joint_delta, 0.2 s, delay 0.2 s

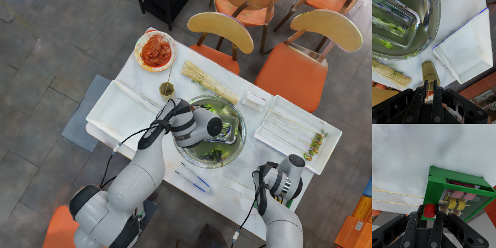R joints 17 19 -14 -125 -3 114 -13, 415 -282 80, -48 -15 -86, 31 -95 0, 33. L joints -18 1 8 -126 38 123 97, 543 298 240, 10 50 -86, -78 57 24, 17. Camera 352 144 1475, 12 8 -99, 52 -85 0

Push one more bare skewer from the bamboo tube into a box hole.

R501511501489495525498499 L533601529621603529569499
